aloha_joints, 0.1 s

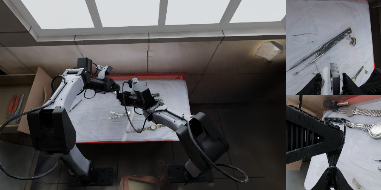R joints 35 100 51 21 -23 47, 353 95 125, 45 78 -44, 26 -58 -77, 7. L joints 0 108 83 -51 44 3, 395 108 132, 16 -70 -70, -23 -71 66, 26. Camera 7 -25 821, 45 0 -89, -3 -100 -2
[-0.006, 1.892, 1.456, -0.890, 0.772, 0.053, 0.28, 0.615, 1.746, 0.897, 0.360, -0.407, 0.827, 0.07]

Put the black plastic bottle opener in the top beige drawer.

[-0.006, 1.892, 1.456, -0.890, 0.771, 0.053, 0.15, 0.615, 1.746, 0.897, 0.360, -0.407, 0.828, 0.02]
